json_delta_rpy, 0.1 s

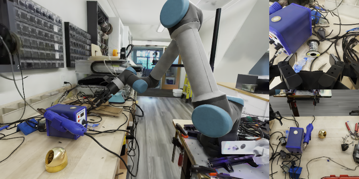R 626 -170 121, 68 35 -65, 46 -89 0, 77. Camera 369 570 362, 4 -98 -19, -100 -5 4

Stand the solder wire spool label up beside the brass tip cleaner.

{"arm": {"position": {"x": 2.5, "y": 0.8, "z": -12.5}}}
